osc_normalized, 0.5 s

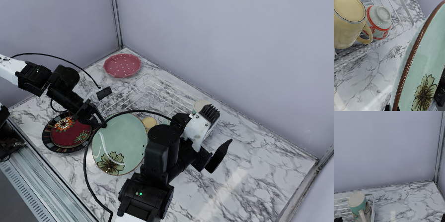R 324 -338 381, 99 1 -14, -1 -99 -16, 93. L 231 3 204, 32 -73 -61, -44 -68 59, 4. Camera -30 -529 865, 50 46 -73, 68 -73 0

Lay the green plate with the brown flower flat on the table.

[0.000, 0.000, 0.000, 0.000, 0.000, 0.000, -1.00, -0.217, -0.129, -0.258, -0.079, 0.270, 0.097, 1.00]
